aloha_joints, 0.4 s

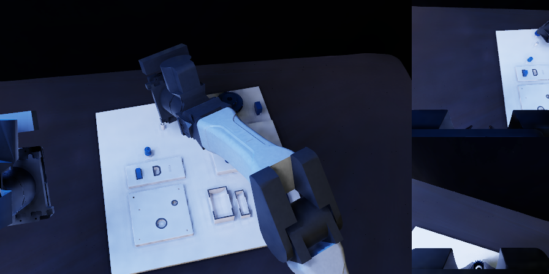R joints 22 149 124 -6 0 0, 634 -2 45, 80 31 -51, 36 -93 0, 13. L joints -9 81 73 -43 -6 -7, 346 210 190, 63 1 -78, 2 -100 0, 23. Camera -3 3 823, 57 -9 -82, -15 -99 0
[-0.151, 1.417, 1.272, -0.753, -0.107, -0.129, 0.31, 0.375, 2.601, 2.160, -0.097, 0.006, -0.001, 0.17]

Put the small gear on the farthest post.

[-0.151, 1.417, 1.272, -0.753, -0.107, -0.129, 0.31, 0.375, 2.586, 2.122, -0.084, 0.013, 0.003, 0.00]
